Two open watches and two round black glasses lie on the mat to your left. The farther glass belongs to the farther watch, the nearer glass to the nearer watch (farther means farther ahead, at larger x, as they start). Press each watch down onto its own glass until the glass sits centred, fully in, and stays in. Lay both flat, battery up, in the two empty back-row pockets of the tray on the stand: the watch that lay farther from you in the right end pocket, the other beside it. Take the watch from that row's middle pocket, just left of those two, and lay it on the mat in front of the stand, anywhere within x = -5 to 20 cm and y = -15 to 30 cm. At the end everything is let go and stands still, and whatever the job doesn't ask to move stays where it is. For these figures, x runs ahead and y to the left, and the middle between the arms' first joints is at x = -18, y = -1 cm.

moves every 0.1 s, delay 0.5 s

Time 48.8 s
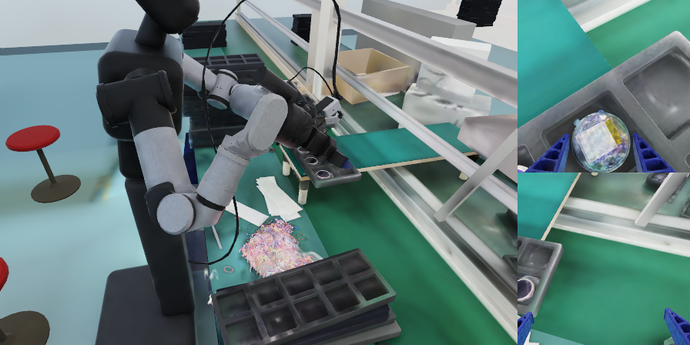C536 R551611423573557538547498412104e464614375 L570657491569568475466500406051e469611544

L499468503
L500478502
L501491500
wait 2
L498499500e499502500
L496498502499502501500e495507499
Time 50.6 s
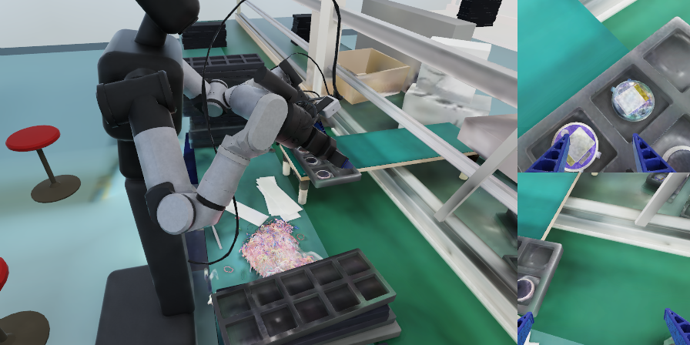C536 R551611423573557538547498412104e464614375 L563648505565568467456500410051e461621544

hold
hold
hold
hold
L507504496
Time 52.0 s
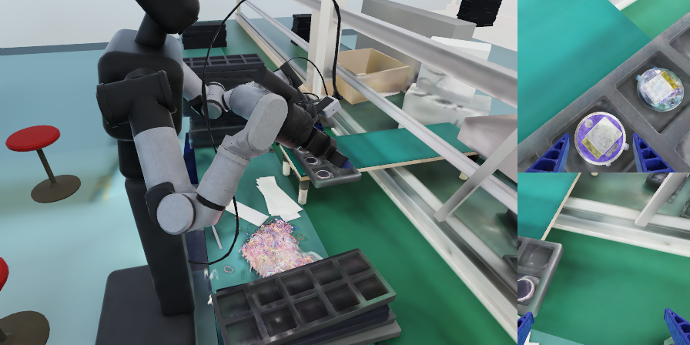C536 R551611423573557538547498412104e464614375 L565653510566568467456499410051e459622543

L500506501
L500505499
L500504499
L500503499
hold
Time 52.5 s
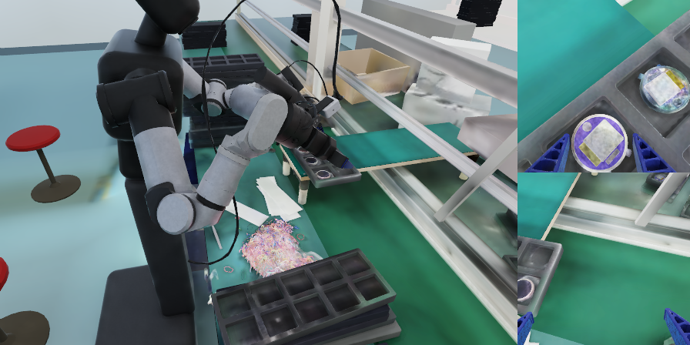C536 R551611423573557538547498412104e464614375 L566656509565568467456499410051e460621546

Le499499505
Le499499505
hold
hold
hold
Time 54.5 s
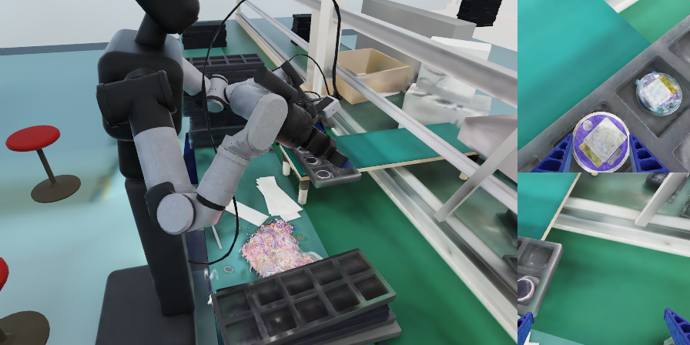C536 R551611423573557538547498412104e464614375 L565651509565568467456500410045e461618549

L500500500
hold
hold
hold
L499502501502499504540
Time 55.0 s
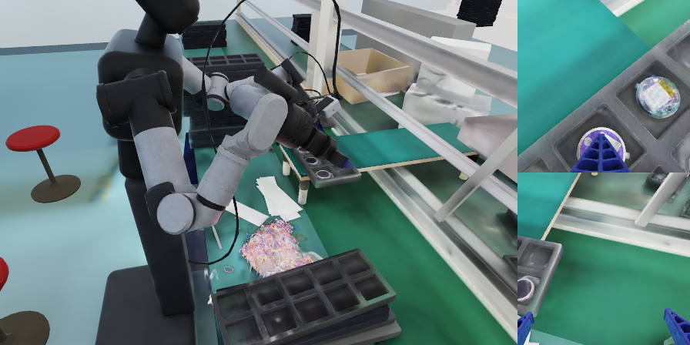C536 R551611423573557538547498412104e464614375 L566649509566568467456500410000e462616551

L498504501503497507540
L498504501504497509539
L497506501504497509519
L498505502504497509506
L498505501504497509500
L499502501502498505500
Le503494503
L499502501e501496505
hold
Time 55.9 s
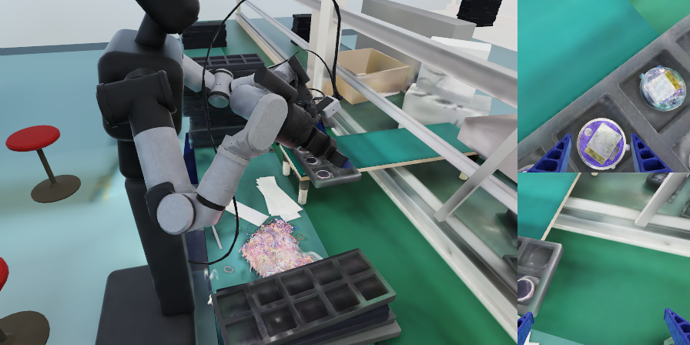C536 R551611423573557538547498412104e464614375 L565650510559577474460500408048e467612548

hold
hold
hold
L500505500
L500509500
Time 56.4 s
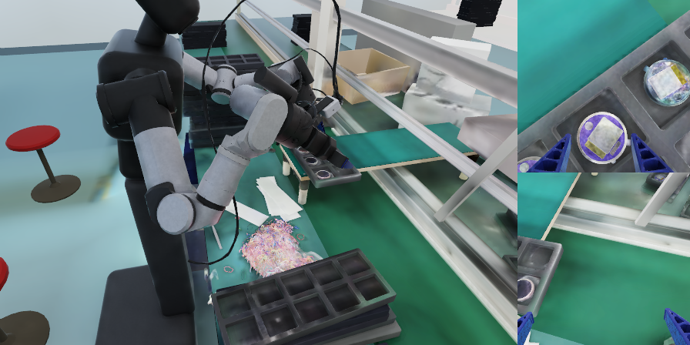C536 R551611423573557538547498412104e464614375 L564651510553582478462500407049e470608547

L499511500
L499508500
L500507500
L500509501
L499508501
L499507501e500498505
L500506500e501497505
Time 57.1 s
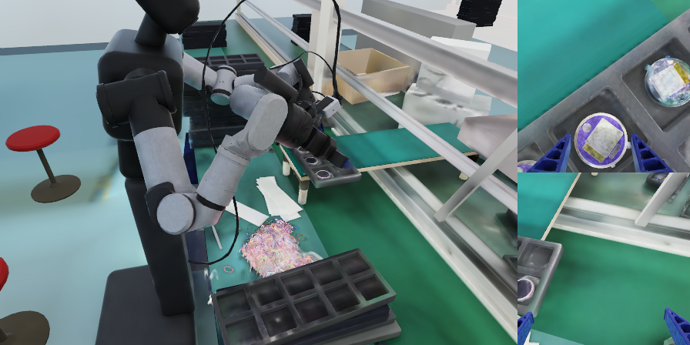C536 R551611423573557538547498412104e464614375 L564654510553582478462499407049e469609547

L500504501
hold
hold
hold
L499500500500500500460
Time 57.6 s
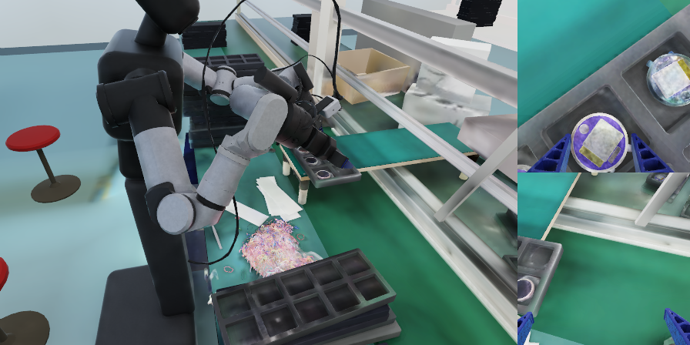C536 R551611423573557538547498412104e464614375 L564657510553582477462499407049e469609547

L500500500500500500460
L500500500500500500460
L500500500500500500460
L500500500500500500460
L500494500
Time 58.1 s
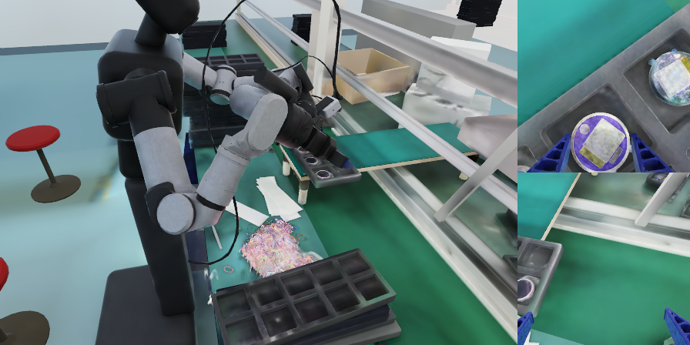C536 R551611423573557538547498412104e464614375 L564658510553582478462500407046e469609548

L500488500
L501477500
L501471500
L501480500
L501493500
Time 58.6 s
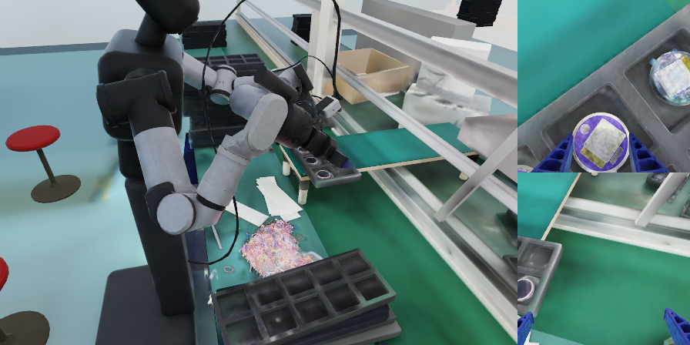C536 R551611423573557538547498412104e464614375 L564657510553582478462500407044e469609548

hold
hold
Le499508488
Le497516475
Le497515473
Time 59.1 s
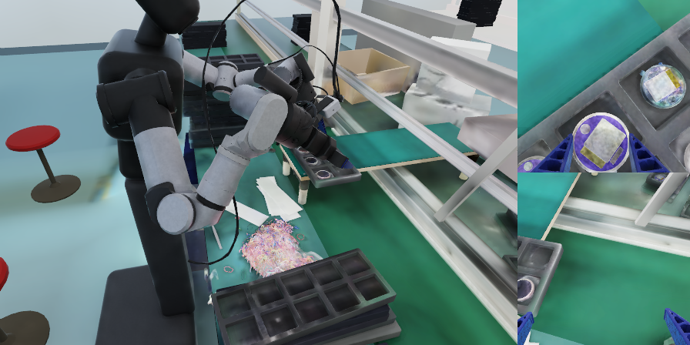C536 R551611423573557538547498412104e464614375 L564649510553582478462500407044e471606548

hold
L498503501
L498503502
L498502501
hold
hold
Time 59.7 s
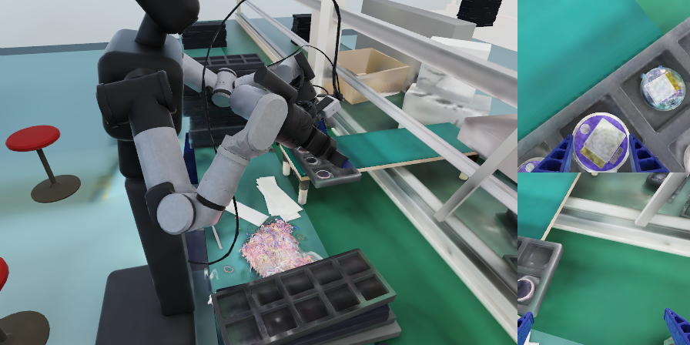C536 R551611423573557538547498412104e464614375 L565648510554581478462499407044e470610542

hold
hold
hold
hold
hold
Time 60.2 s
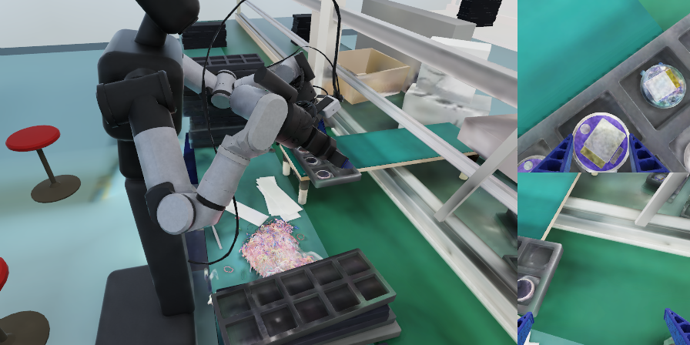C536 R551611423573557538547498412104e464614375 L564649510553582478462499407044e470610541

L487499506499498498490
L475498512499496495490
L460498520498493492490
L451496522498492490490e446535533
L445496524498491489490e438531534
L444495522498493488490
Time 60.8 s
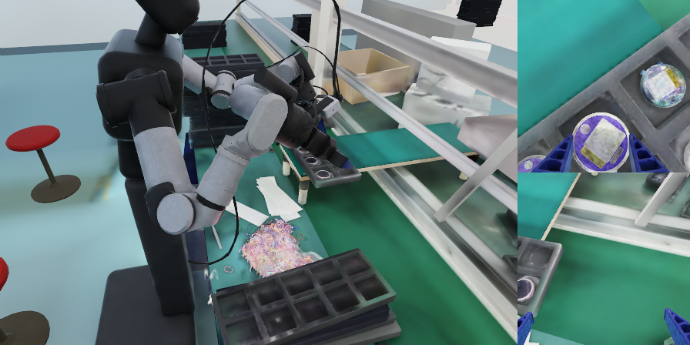C536 R551611423573557538547498412104e464614375 L564649510553582478462500407044e470611541

L443496522497493489490
L444497525497491489490
L448512522498493494490
L450527519499496500490
L462543516501500506490
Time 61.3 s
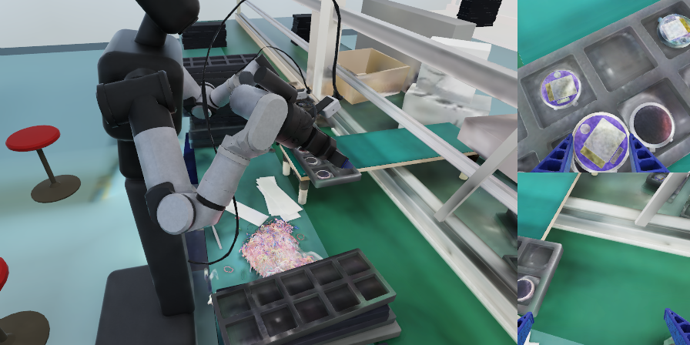C536 R551611423573557538547498412104e464614375 L541647522568571484476501403044e444627554

L471553512502502511490
L477559509501503514490
L479560507501504514490
L482553507502504512490
L484545505501503511490
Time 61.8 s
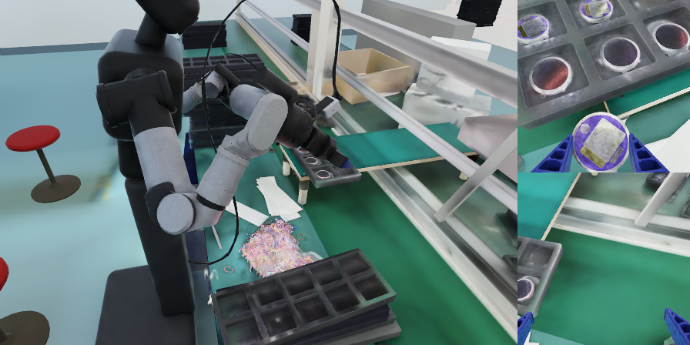C536 R551611423573557538547498412104e464614375 L516653533576564489486500401044e409634558

L489534503500502507490
L494527502500501504490
L496521500
L498517499
L499513499
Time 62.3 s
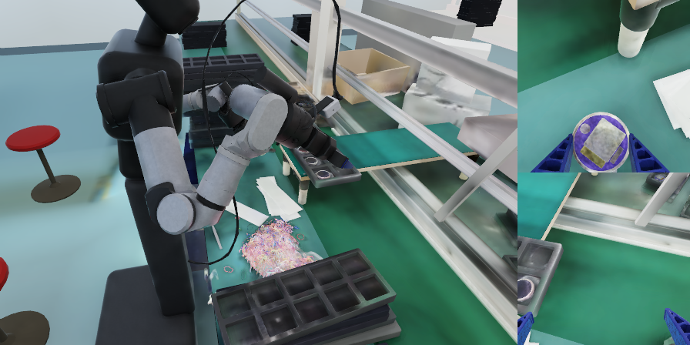C536 R551611423573557538547498412104e464614375 L505680538561579488480500402044e402632561

L499511500
L499508500
L499507499
L499504499
L500502499
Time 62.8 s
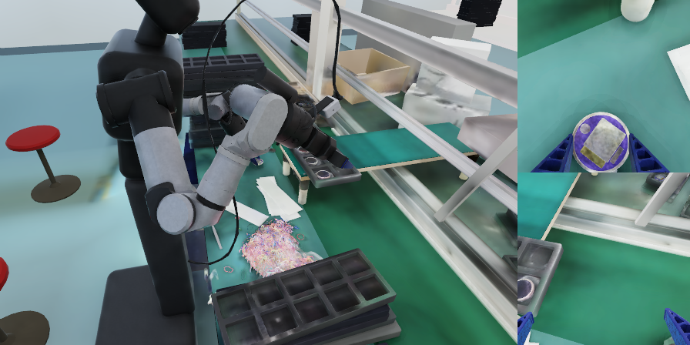C536 R551611423573557538547498412104e464614375 L503691539556582487479499402044e402632560

hold
hold
L500501499500500500516
L500501499500500500516
L500501500500500500514
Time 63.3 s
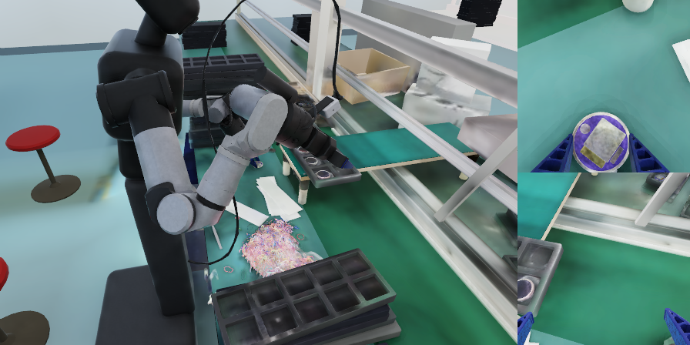C536 R551611423573557538547498412104e464614375 L503694539556582487479499402044e401632560

hold
hold
hold
hold
L500494500
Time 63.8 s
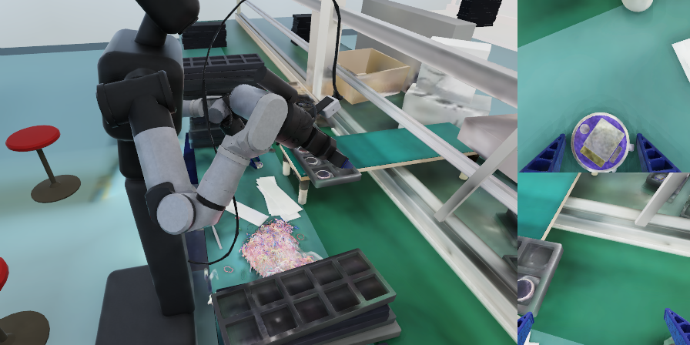C536 R551611423573557538547498412104e464614375 L503694539556582487479499402058e401632560

L500487500
L498481504500498499500
L495479508500496497500
L484489519500490495500
L476498528501484493500
L470503531500482492500
L471503530500483491500
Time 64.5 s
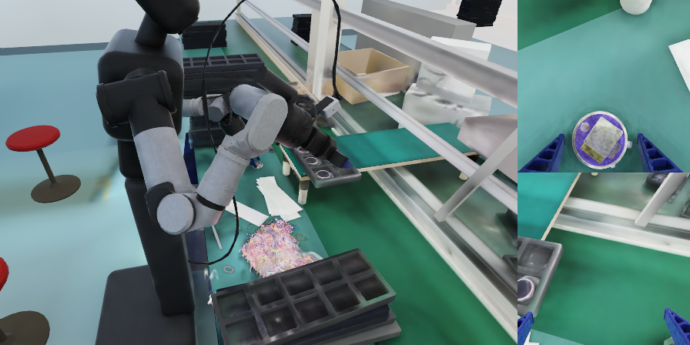C536 R551611423573557538547498412104e464614375 L502691539556582488480499402059e400632559

L474503528500485493500
L478503522500487495500
L485501518500490496500
L488501514500492497500
L493501509500496498500
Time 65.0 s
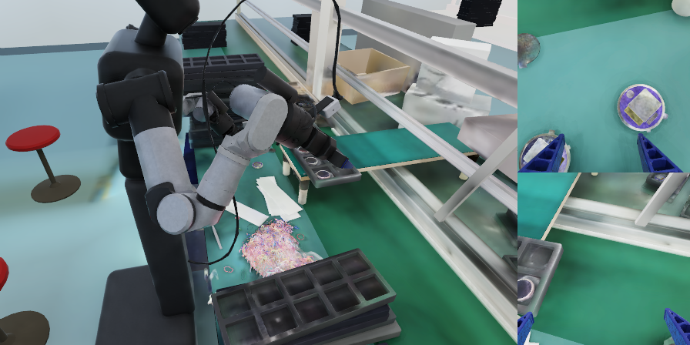C536 R551611423573557538547498412104e464614375 L493688550567574502502501400059e384629554

L496501503
L498500502
hold
hold
hold
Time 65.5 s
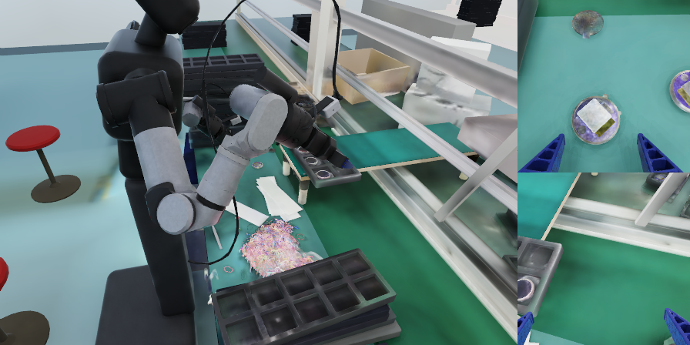C536 R551611423573557538547498412104e464614375 L486688559572568514519500402059e373625544

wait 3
L507503502
L512506503
L513506503
L507505502
L505505501
L505506501
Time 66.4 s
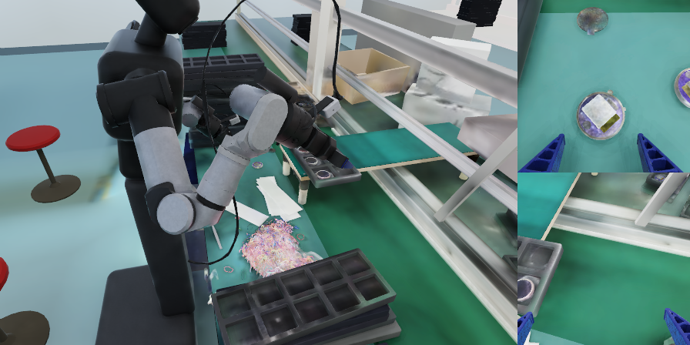C536 R551611423573557538547498412104e464614375 L485689560572568514520499402059e372625543

L506506501
L504505501
L502505500e503500506
L501507499e502500506
L501506499
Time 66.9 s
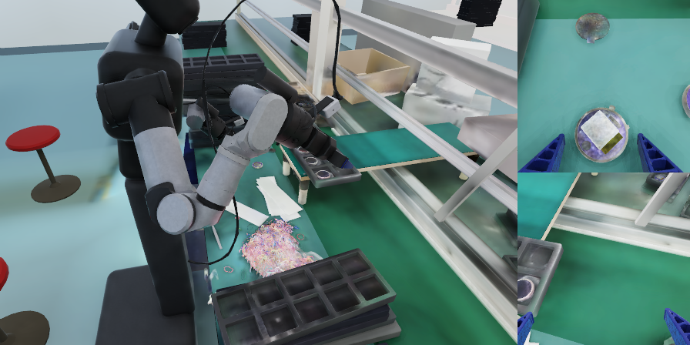C536 R551611423573557538547498412104e464614375 L489691561572568515520499402059e376627545

L500503499
hold
hold
hold
L500501499501500500460
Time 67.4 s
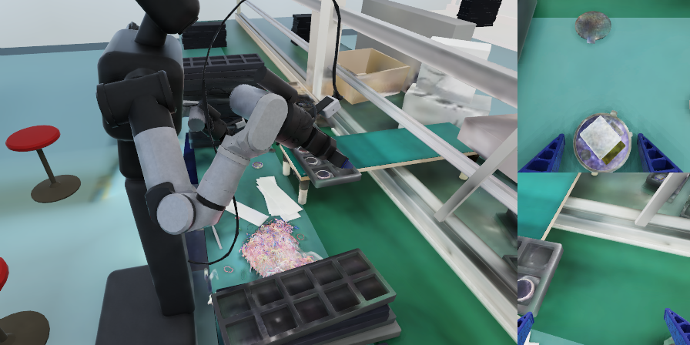C536 R551611423573557538547498412104e464614375 L491694562572568515521499402059e378628546

L500501499500500500460
L500501499500500500460
L500501500500500501460
L500501500500500501460
L499501500500500500460
L499495500
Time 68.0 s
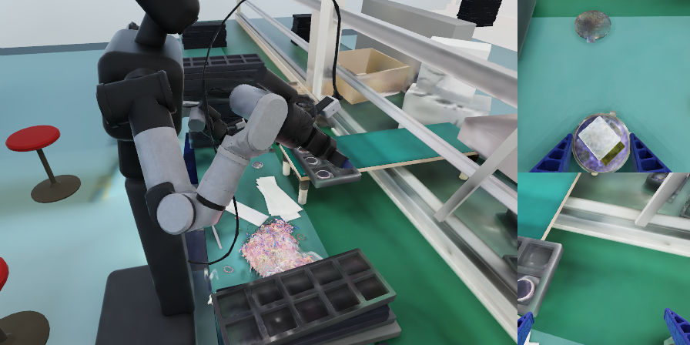C536 R551611423573557538547498412104e464614375 L491694562572568515521500402045e378628546

L499488500
L505481502
L511477504
L526484509
L538493513
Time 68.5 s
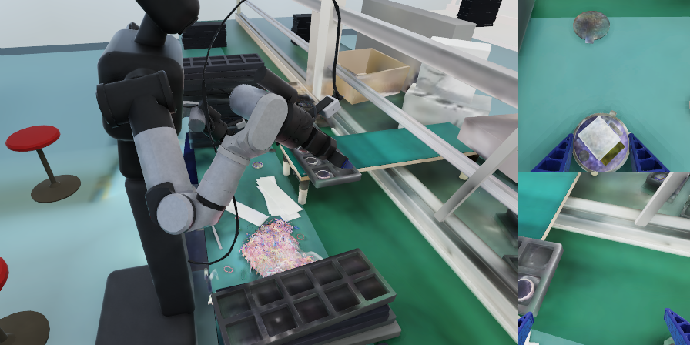C536 R551611423573557538547498412104e464614375 L491694562572568515520500402044e379628547

L537499515
L532500513
L525500510
L521499509
L511499506
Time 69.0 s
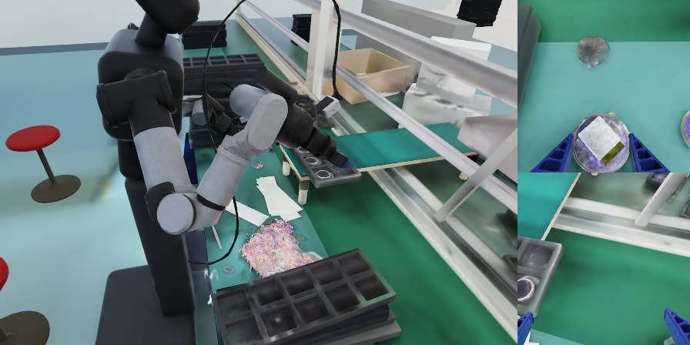C536 R551611423573557538547498412104e464614375 L497688563571569514520499402044e383629550

L505499503
hold
L501498501
L501498500
L501498500
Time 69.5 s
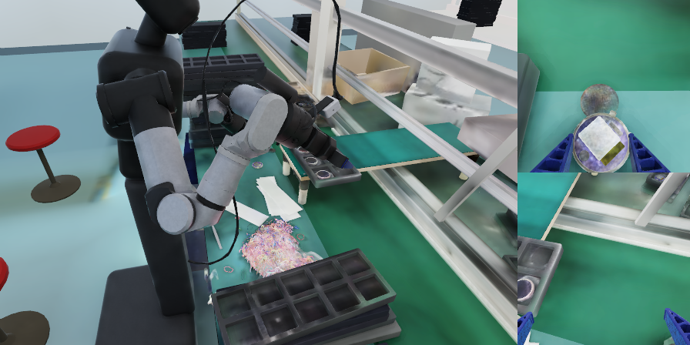C536 R551611423573557538547498412104e464614375 L510688568572568515520499402044e396633555

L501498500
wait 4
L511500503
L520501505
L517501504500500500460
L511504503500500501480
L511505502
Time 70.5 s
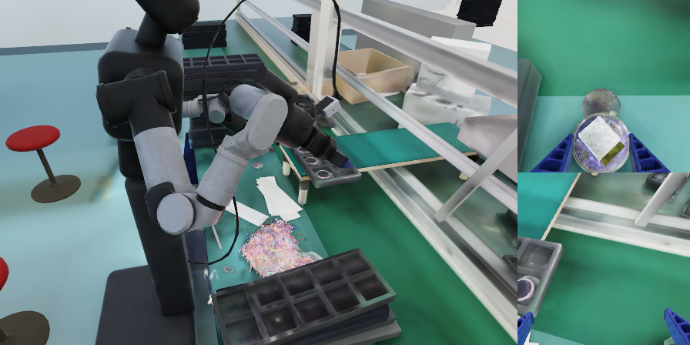C536 R551611423573557538547498412104e464614375 L510688568572568515520500402044e397633555

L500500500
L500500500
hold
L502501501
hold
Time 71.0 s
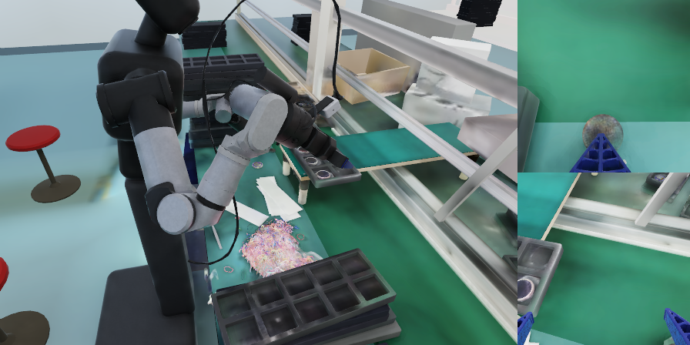C536 R551611423573557538547498412104e464614375 L518688570572568515521500402000e403634556

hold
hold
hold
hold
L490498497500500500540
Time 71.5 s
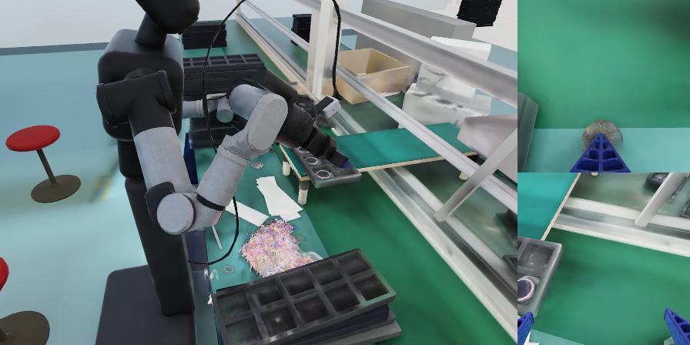C536 R551611423573557538547498412104e464614375 L518688570572568515520500402000e403634556

L479497494500500500540
L469495492500500500540
L465494491500499500529
L468494493500499499516
L473495493500500499506
L479496495
L483496495
L491497497
L497498499
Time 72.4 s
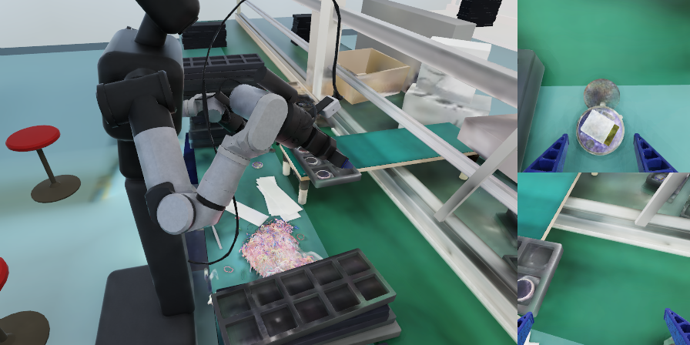C536 R551611423573557538547498412104e464614375 L506687567572568515520500402056e392632554

hold
hold
hold
L513505503
L523510506500500498500
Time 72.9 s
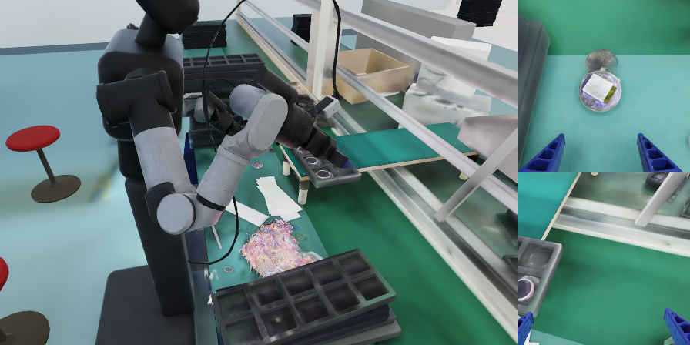C536 R551611423573557538547498412104e464614375 L497686565572568515521500402059e384629552

L521510505
L515510503500500498500
L515508503
L513508503
L509505502
L506506500500500499500
L505507500
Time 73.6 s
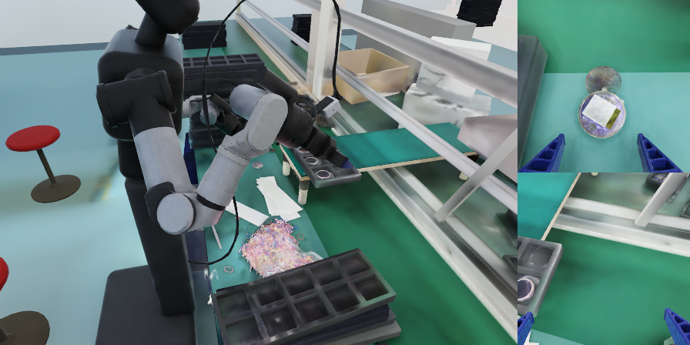C536 R551611423573557538547498412104e464614375 L503688567573566515521500402059e389631553

L504508501
L504505501
L502506500
L501507499
L500507499
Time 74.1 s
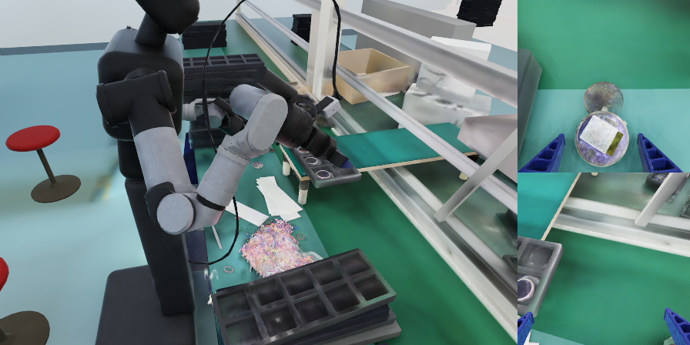C536 R551611423573557538547498412104e464614375 L509691569575565515520499402059e393633553

L500503499
hold
hold
hold
L500500499500500500491
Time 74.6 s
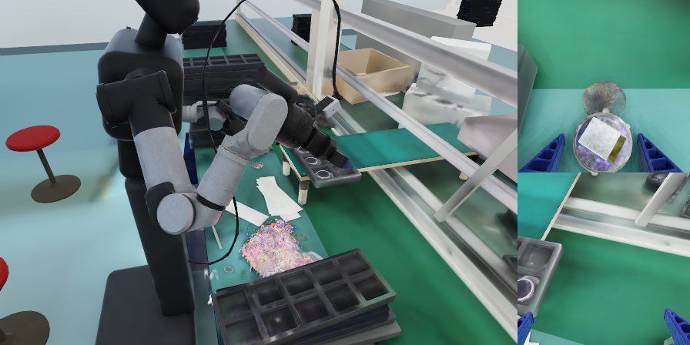C536 R551611423573557538547498412104e464614375 L510694569575565515521499402059e395634552

L500500499500500500491
L500500499500500500495
hold
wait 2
L500499500
hold
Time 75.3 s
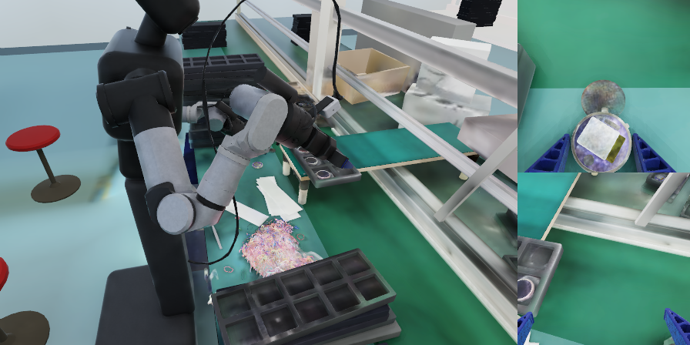C536 R551611423573557538547498412104e464614375 L510695569575564515521499402051e395634552

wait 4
L500499500500500500460
L500500500500500500460
L500500500500500500460
L500500501500500500460
L500500501500500500460
L500493500
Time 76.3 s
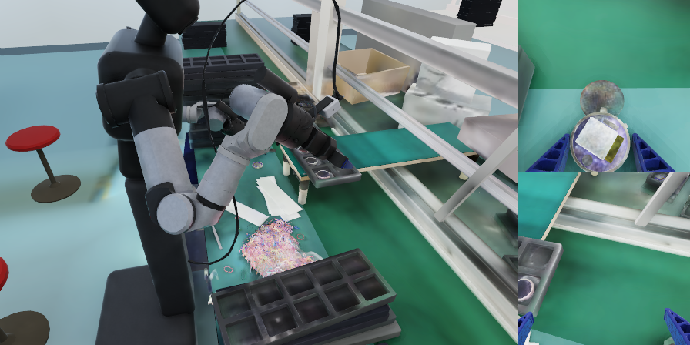C536 R551611423573557538547498412104e464614375 L510694569575564515520499402047e395634552

L500485500
L502484500500500502490
L502489500499500505490
L503493499499500503490
L503495501
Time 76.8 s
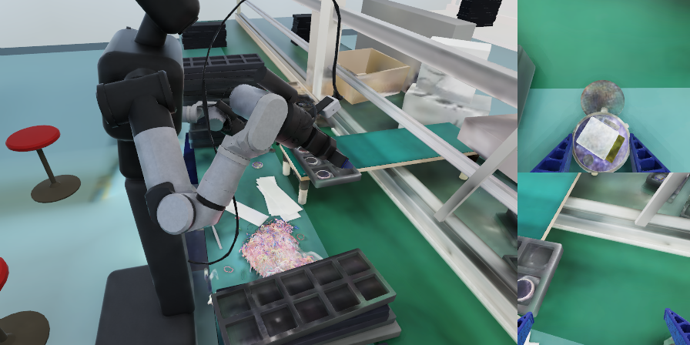C536 R551611423573557538547498412104e464614375 L510694569575565515520500402044e395634552

hold
hold
hold
L511499502
L520500504500500499490
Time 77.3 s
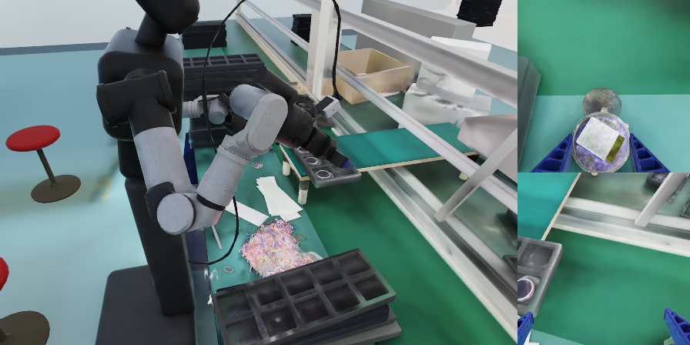C536 R551611423573557538547498412104e464614375 L511689568572568515520500402044e397633555

L516501504
L511503503
L511504503
L509502502
L504505500
L501508499
L500510499
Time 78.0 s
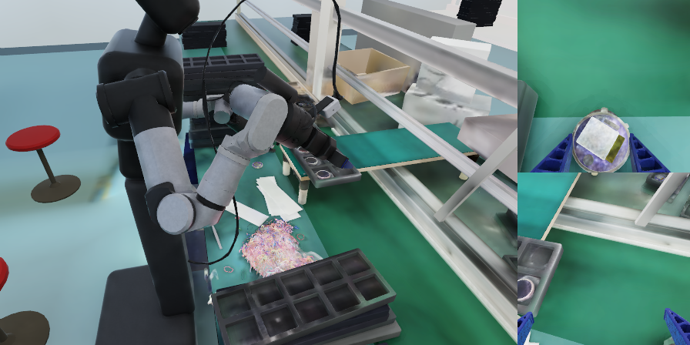C536 R551611423573557538547498412104e464614375 L516689570572568515520500402044e402634556

L500509500
L500507500
L500507499
L500508499
L500507499
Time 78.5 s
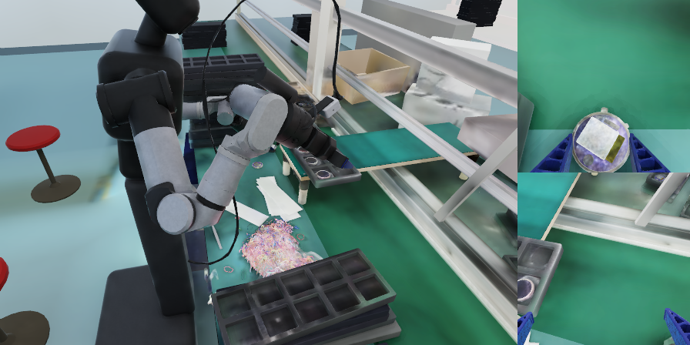C536 R551611423573557538547498412104e464614375 L519691570572568515521499402044e405635556

L499504499
L499503499
L499502499
L499502499
L499502499
